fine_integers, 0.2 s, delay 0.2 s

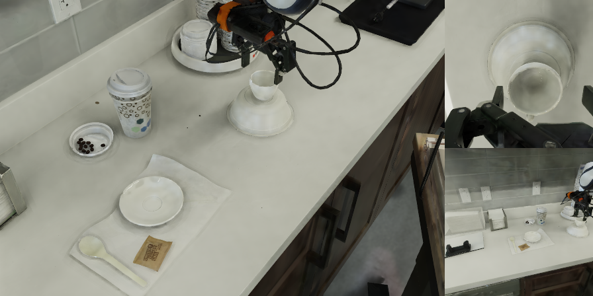R 469 -219 112, -1 0 -100, 83 -55 -1, 84. Camera 407 663 754, 12 -70 -70, -99 -16 0
46879,-21890,11155,-27624,-14859,88,8407

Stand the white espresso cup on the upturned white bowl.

46579,-21823,17415,-27702,-14901,45,8392
